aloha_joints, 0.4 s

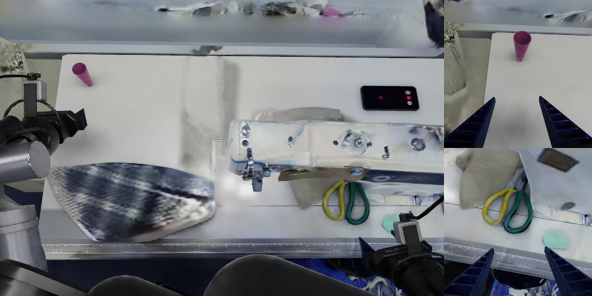R joints 4 -80 29 -122 -43 27 -71, 317 -295 74, 53 31 -79, 52 -85 1, 78. L joints 6 14 38 -112 30 65 98, 345 501 95, 68 22 -70, 36 -93 6, 68. Camera 134 54 927, 29 7 -95, 34 -94 3
[0.102, 0.245, 0.661, -1.952, 0.531, 1.129, 1.709, 0.66, 0.070, -1.398, 0.510, -2.123, -0.743, 0.466, -1.246, 0.75]

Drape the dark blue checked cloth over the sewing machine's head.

[0.235, 0.158, 0.602, -2.264, 0.302, 1.532, 1.282, 0.60, -0.124, -1.376, 0.705, -2.268, -0.820, 0.584, -1.490, 0.71]
